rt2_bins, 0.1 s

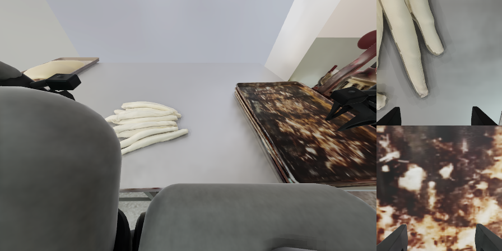R 325 -422 169, 4 15 -99, 100 1 4, 44. L 300 388 193, 5 -36 -93, -98 -20 3, 45. Base. Camera 66 61 421, 70 0 -72, 0 -100 0

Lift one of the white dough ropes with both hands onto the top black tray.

0 149 124 131 128 125 129 131 146 130 134 125 125 131 125 128 128 128
